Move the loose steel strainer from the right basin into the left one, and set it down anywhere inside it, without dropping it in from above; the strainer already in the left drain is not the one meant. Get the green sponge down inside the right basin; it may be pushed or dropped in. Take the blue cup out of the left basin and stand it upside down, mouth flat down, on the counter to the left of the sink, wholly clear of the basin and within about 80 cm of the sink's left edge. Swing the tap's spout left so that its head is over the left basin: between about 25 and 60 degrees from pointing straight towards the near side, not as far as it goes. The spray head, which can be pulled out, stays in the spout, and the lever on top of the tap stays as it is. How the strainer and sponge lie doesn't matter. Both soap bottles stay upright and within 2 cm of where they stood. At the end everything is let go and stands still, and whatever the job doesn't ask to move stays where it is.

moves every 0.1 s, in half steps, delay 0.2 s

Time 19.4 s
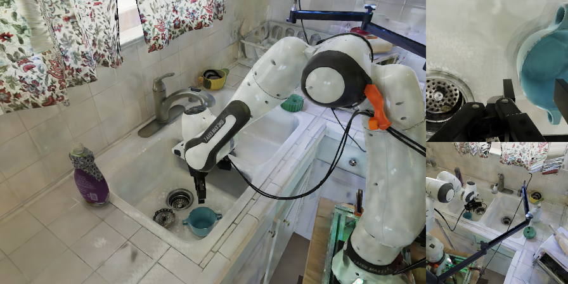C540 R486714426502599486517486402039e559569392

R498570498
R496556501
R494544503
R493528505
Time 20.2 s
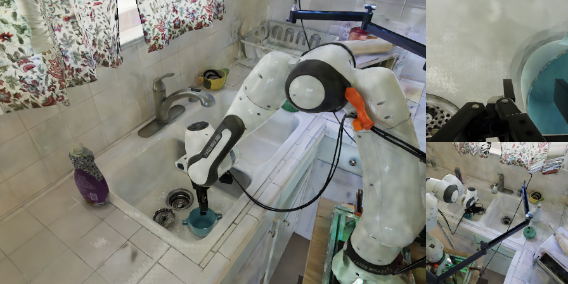C540 R487726424502599485516485402038e555574396

R491506508502500500473
R495506505502498498482
R496506503502498498492
R500506500502498498495
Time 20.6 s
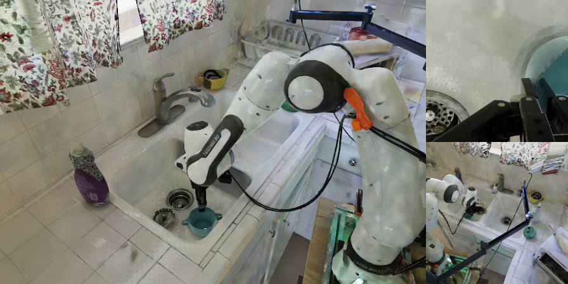C540 R486726425501599486516485402006e554575396

R502506500500500498495
R504506501500500498495
R504506501
R504506499
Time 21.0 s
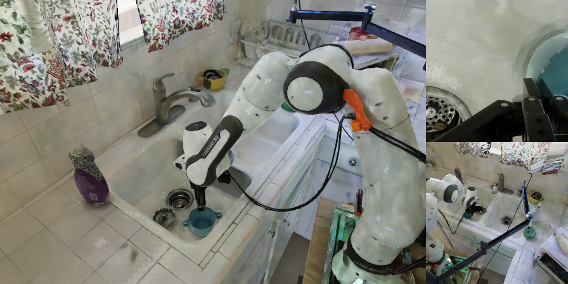C540 R486726425502599486517486402004e554575396

R504504499
R504504499
R504504499
R504504499
R504504499
R504504499
R504504499
R504504499
R504504499
R504504499
R504504499
R504504499
R504504499
R504504499
R504504499
R504484499500498498495
R504464499500496498495
R504418499500490498495
R506376499500484498495
R507328497500478500495
R511298492498474500496
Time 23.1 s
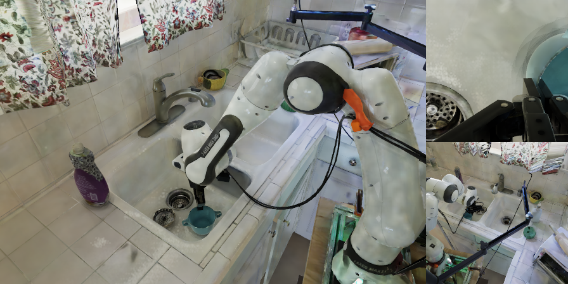C540 R485723426503599487520486403004e556573394

R516284487498472500496
R522284486498472500496
R518292474498470500496
R510302466496468501496
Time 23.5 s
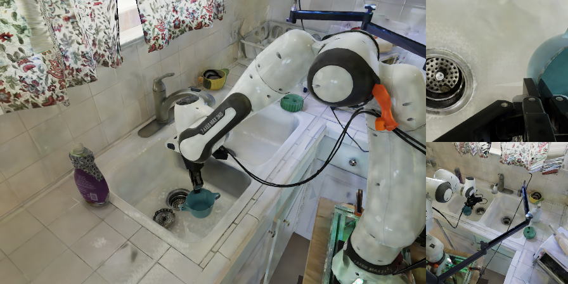C540 R483700427505599488530487406004e563564388

R481332432496466501496
R456358405496464501496
R432406374496466501496
R417444359496468501496
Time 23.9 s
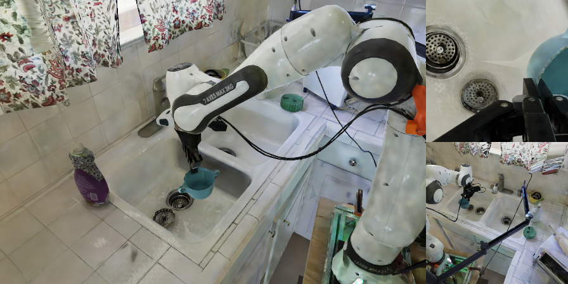C540 R481673423507599489543487411004e572557380

R410472354496470499496
R406488357498474498496
R401494364497476496496
R398496367497478496496
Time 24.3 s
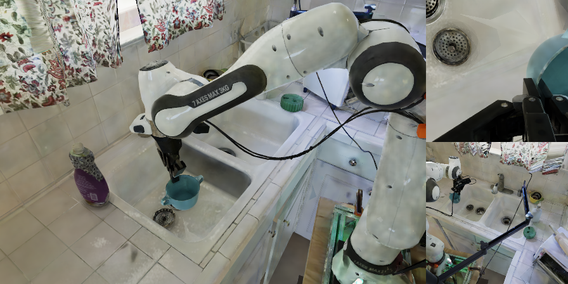C540 R467665402507599490558487419004e569557375

R394494367497478496496
R392492368498478498496
R395494375498480498496
R403498384497480496496
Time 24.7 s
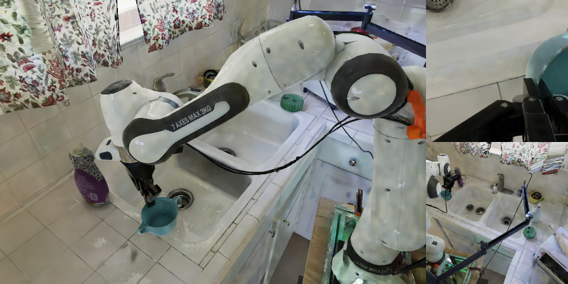C540 R452666381509599491568487427004e559562374

R422512411497484496496
R438528432497486496496
R462532462498492498496
R480530481
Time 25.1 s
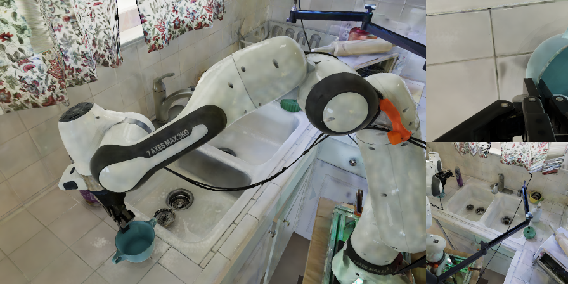C540 R437670363510599492575487436004e547571373

R490514492
R493502495
R497498493
R499498492
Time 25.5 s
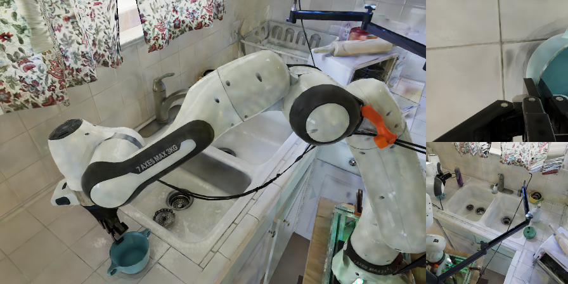C540 R435676362512599492576486437004e543575373

R499498492498500500535
R499498492498500500535
R499498492498500500534
R497492493498500502525
